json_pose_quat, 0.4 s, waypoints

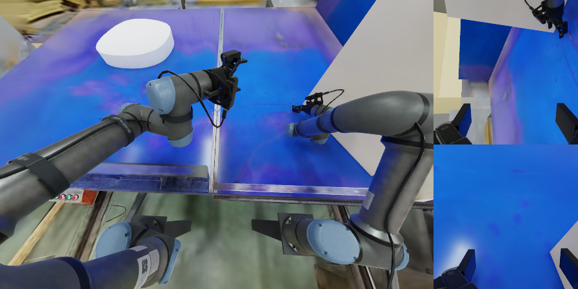R 742 -556 34, 82 3 -57, 18 -96 20, 87. L 505 -84 438, 63 -72 -29, -29 14 -95, 87. Camera 70 1 749, 47 2 -88, -1 -100 -3
{"right": {"position": [0.742, -0.556, 0.034], "rotation": [0.048, 0.876, 0.128, 0.462], "gripper": 0.087}, "left": {"position": [0.505, -0.084, 0.438], "rotation": [0.172, -0.329, 0.734, -0.569], "gripper": 0.087}}

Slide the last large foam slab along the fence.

{"right": {"position": [0.747, -0.564, 0.036], "rotation": [0.054, 0.876, 0.128, 0.462], "gripper": 0.088}}
